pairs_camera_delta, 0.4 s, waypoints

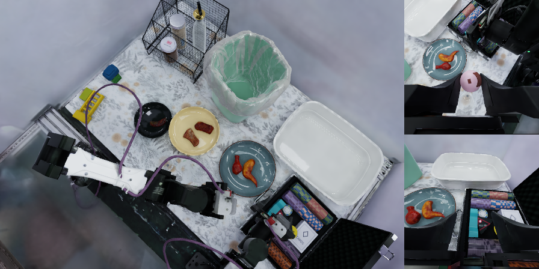R 262 253 838, 71 -63 32, 71 65 -27, 91. L 68 207 772, 85 25 47, -14 96 -24, 44. Camera 963, 0 -24 -97

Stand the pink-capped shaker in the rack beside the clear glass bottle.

R: rotation rx=+0.1 ry=+0.0 rz=+0.0 | L: position x=-36 y=-53 z=-32 rotation rx=-0.4 ry=-1.8 rz=-12.1 grip=-16
